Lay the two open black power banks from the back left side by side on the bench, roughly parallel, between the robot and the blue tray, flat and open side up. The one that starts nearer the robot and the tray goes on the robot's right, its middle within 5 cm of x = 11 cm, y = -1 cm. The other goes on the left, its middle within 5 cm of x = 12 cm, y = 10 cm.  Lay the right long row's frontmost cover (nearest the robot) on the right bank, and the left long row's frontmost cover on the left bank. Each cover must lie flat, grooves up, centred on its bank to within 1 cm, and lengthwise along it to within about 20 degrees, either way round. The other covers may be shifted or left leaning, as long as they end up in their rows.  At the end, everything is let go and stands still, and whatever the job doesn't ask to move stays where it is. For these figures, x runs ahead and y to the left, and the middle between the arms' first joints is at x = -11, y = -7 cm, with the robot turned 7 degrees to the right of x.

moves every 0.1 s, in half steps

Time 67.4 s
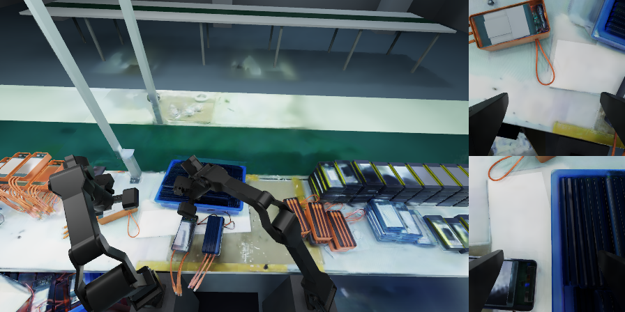C547 R451678354441581505511502599079 L404657331496598522597499523085

R496516502500498500469
R498524504500500500482
R498528500
R500526500
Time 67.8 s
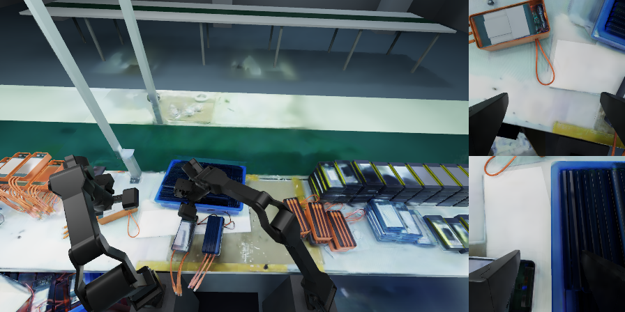C547 R451683354441581505510502599054 L404657331496598522597499523085

R500522500
R502520502
R500520500
R502516498
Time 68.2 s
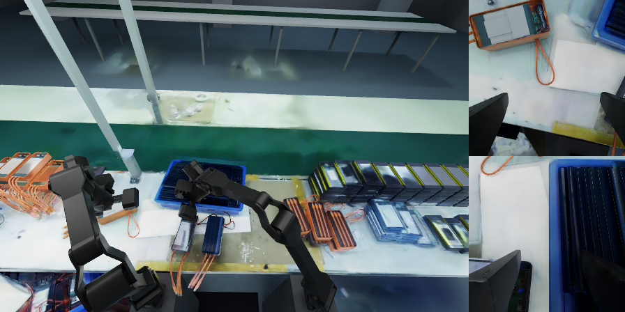C547 R450684355440579506510500599054 L404657331496598522597499524085

R502512498
R502514496
R502514498
R502512498
R502512498
R502514498
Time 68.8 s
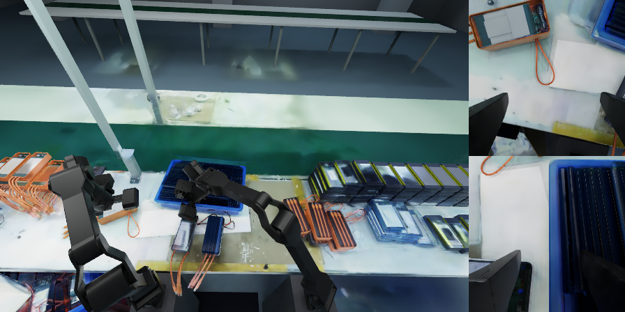C547 R450684355440579506510500599054 L404657331496598522597499524085

R502514496
R502512498
R504514496
R502512498
R502514498
R502512498
R504512496
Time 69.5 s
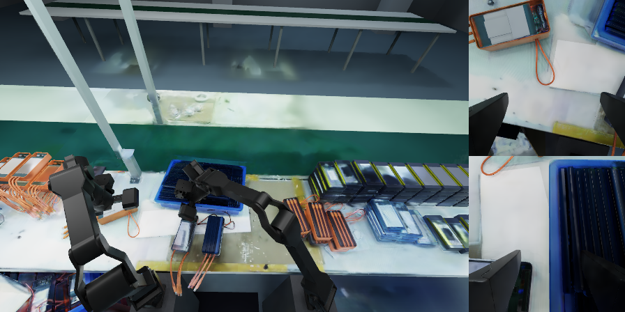C547 R450684355439579506510500599054 L404657331496598522597499524085

R504514496
R504514504
R505512513
R504512521
